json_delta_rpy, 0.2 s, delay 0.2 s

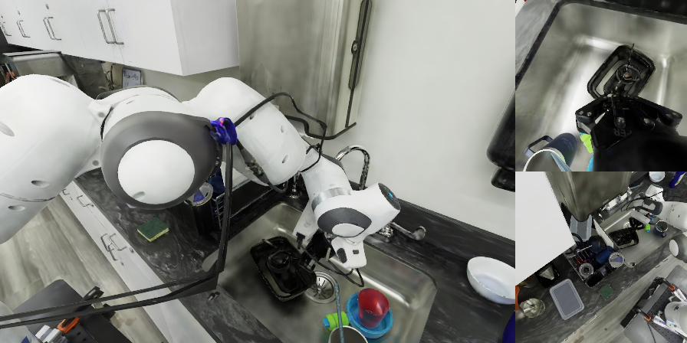R 550 -279 122, -8 51 -85, 99 10 -4, 5. Camera 67 -451 742, 72 46 -51, 52 -85 -3

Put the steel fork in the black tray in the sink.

{"arm": {"position": {"x": 0.0, "y": 0.3, "z": 0.4}, "rotation": {"roll": 0.2, "pitch": 0.0, "yaw": 0.0}, "grip": 0.00}}
